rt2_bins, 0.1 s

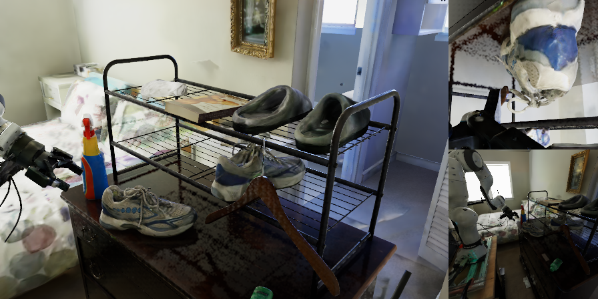R 395 255 136, 59 -56 -59, 69 72 0, 88. Camera 112 -642 576, 63 68 -38, 73 -68 0

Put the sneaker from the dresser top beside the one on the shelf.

0 133 124 123 125 124 127 1
